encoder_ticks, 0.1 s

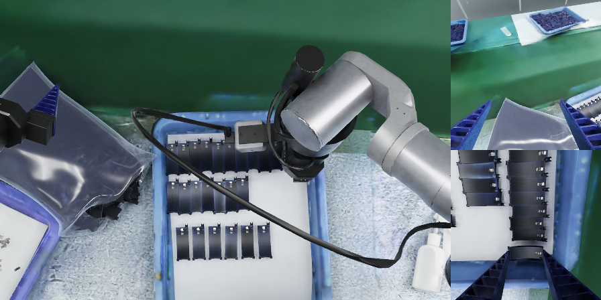R joints -67 -26 66 -60 -69 69 -138, 420 -67 37, -1 17 -99, 100 8 0, 51. L joints -4 28 24 -126 48 73 102, 445 309 265, 80 -24 -55, -28 -96 1, 103. Camera 134 24 1156, 25 1 -97, 5 -100 0
1289,1756,2797,1363,1261,2833,481,51,2002,2370,2316,611,2594,2881,3209,103

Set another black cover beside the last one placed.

1291,1762,2799,1376,1262,2826,480,44,2002,2370,2316,611,2594,2881,3209,103
